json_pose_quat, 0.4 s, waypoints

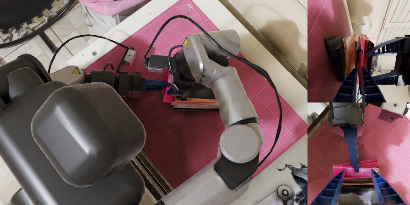R 348 73 97, -22 21 -95, 71 71 0, 56. L 331 80 71, 77 -63 -4, 3 -3 100, 8. Camera 52 -209 1248, 18 22 -96, 78 -63 0
{"right": {"position": [0.348, 0.073, 0.097], "rotation": [0.143, -0.378, -0.913, -0.059], "gripper": 0.056}, "left": {"position": [0.331, 0.080, 0.071], "rotation": [0.623, 0.654, 0.308, 0.299], "gripper": 0.008}}

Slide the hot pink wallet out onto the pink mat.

{"right": {"position": [0.350, 0.072, 0.097], "rotation": [0.143, -0.378, -0.913, -0.058]}, "left": {"position": [0.332, 0.081, 0.076], "rotation": [0.637, 0.638, 0.305, 0.307], "gripper": 0.000}}
